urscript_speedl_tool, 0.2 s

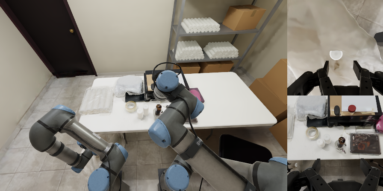R 73 549 458, 0 88 47, 100 -1 2, 87. L -487 1243 379, 13 99 7, 44 0 -90, 56. Camera 982, -2 75 66, 100 3 0

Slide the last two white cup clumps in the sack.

speedl(in_tool([0.000, 0.000, 0.000, 0.00, 0.00, 0.00]), a=5) # right
rq_move(1) # right
speedl(in_tool([0.008, -0.040, 0.087, 0.00, 0.00, 0.00]), a=5) # left
rq_move(92) # left
